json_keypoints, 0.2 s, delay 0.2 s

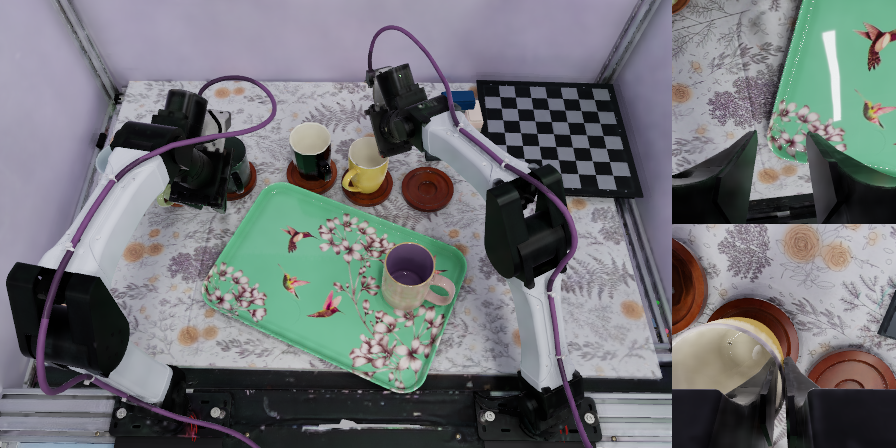R 499 -64 103, 58 24 -78, 36 -93 -2, 7. L 325 246 172, 40 -8 -91, -18 -98 0, 35. Camera -176 4 948, 51 3 -86, 1 -100 -2
{"right": {"points": [429.7, -92.5, 196.6, 494.7, -51.5, 103.5, 504.1, -76.4, 102.9]}, "left": {"points": [276.9, 255.3, 281.8, 319.7, 218.9, 172.2, 329.5, 273.5, 172.0]}}

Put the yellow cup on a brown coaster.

{"right": {"points": [429.9, -92.6, 198.9, 489.6, -38.5, 105.6, 509.7, -91.2, 104.9]}, "left": {"points": [276.9, 255.4, 281.8, 319.5, 218.5, 172.2, 329.6, 274.0, 171.9]}}
